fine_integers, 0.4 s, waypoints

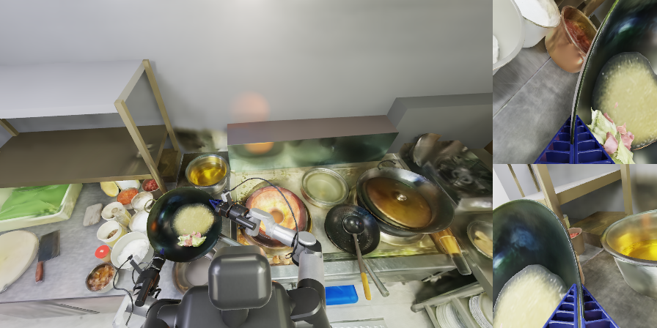R 572 136 237, 60 80 -10, 76 -60 -24, 5. L 351 382 149, 92 3 -39, 31 -65 70, 3. Camera -92 -43 1227, 68 -2 -73, -6 -100 -2
57216,13551,23722,-17871,-6342,-14320,502,35128,38193,14863,20811,9864,13969,314

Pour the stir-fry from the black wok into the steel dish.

57475,15999,24718,-17495,-6830,-14387,0,34571,39675,15087,20551,9991,14429,0
